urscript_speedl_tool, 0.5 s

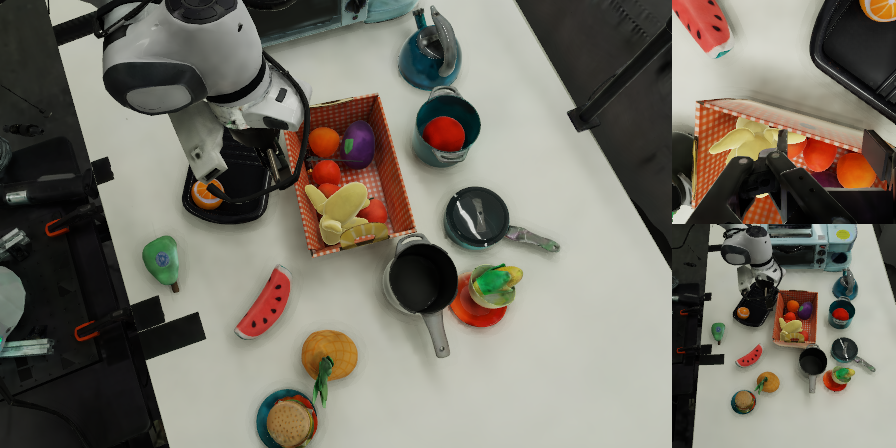R -95 808 347, 12 99 -12, -45 16 88, 64. Camera 963, 0 95 30, 100 0 0

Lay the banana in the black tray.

speedl(in_tool([-0.077, -0.046, -0.023, 0.12, -0.01, 0.11]), a=5)
rq_move(72)
